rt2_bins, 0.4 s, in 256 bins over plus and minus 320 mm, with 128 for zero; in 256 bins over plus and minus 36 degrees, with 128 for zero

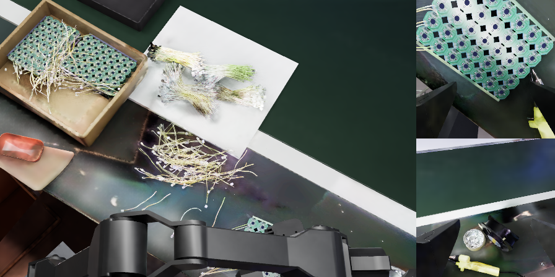R 354 -232 284, 78 -1 -63, -1 -100 1, 86. L 288 -44 35, 4 8 -100, 84 -54 -1, 86. Camera 76 -55 975, 30 28 -91, 69 -73 0

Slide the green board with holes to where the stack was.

0 128 128 128 128 128 128 0 132 132 124 128 128 128 0
